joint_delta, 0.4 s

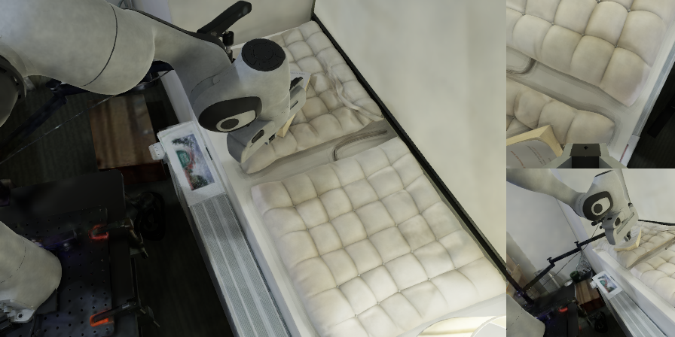R joints 1 18 12 -123 3 148 112, 579 136 184, 10 12 -99, -84 -52 -15, 0. Camera 419 -383 938, 12 51 -85, 97 -23 0

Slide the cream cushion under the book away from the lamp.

R509613491600539462599500
